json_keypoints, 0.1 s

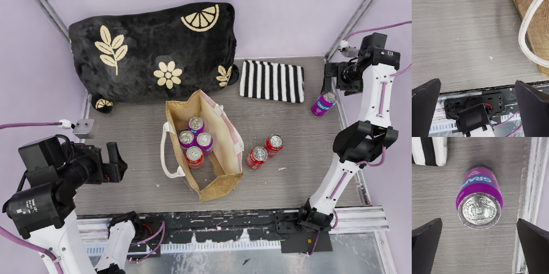R 463 -469 151, 35 -2 -94, -8 -100 -1, 85. L 170 307 298, 62 -15 -77, -9 -99 12, 85. Camera -1 36 910, 37 0 -93, -4 -100 -2
{"right": {"points": [420.3, -466.0, 263.3, 466.8, -416.1, 151.5, 458.5, -520.9, 150.7]}, "left": {"points": [96.0, 325.1, 390.6, 165.5, 254.9, 304.4, 175.4, 359.2, 292.1]}}

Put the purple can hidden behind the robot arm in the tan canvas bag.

{"right": {"points": [419.2, -465.5, 258.2, 466.2, -416.0, 146.3, 457.6, -521.2, 145.9]}, "left": {"points": [95.9, 325.1, 390.7, 165.6, 255.0, 304.6, 175.5, 359.4, 292.3]}}
